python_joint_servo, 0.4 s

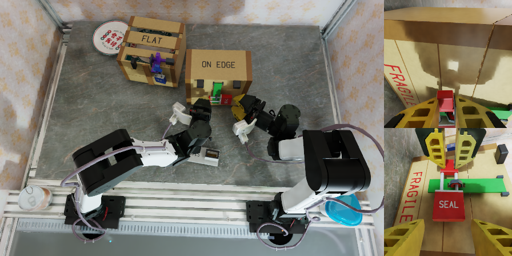R joints 1 102 22 66 -52 -93, 347 -162 104, 58 80 -15, 22 2 98, 50. L joints -56 119 55 47 -45 -104, 356 -57 102, 95 -21 -22, 22 1 97, 15. Camera 10 -29 844, 32 2 -95, 3 -100 -1
right.servo_j([0.018, 1.787, 0.387, 1.151, -0.905, -1.616])
right.gripper.move(0.050)
left.servo_j([-0.970, 2.068, 0.956, 0.814, -0.783, -1.817])
left.gripper.move(0.015)

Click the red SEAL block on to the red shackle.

right.servo_j([-0.115, 1.512, 0.246, 0.962, -1.044, -1.678])
left.servo_j([-0.971, 2.043, 0.958, 0.826, -0.807, -1.824])
left.gripper.move(0.032)
